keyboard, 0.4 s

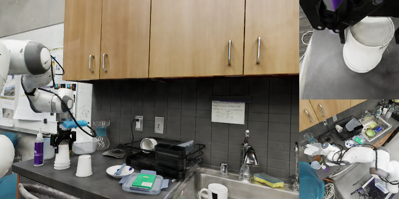R -466 294 1038, -1 100 1, 48 -1 88, 80. Camera 381, 0 -1 100, 100 -3 0

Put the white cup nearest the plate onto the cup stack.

> d4 r32 s2 x1
